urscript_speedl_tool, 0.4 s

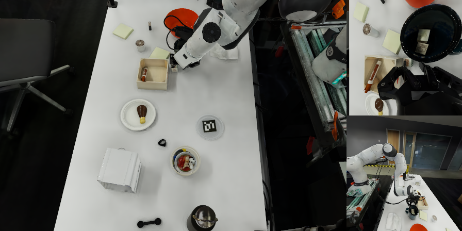R 25 979 753, -31 91 28, 95 32 3, 49. Camera 1012, 0 89 45, 100 0 0

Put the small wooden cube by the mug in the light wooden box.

speedl(in_tool([0.001, -0.003, 0.000, -0.01, 0.00, -0.01]), a=5)
rq_move(117)
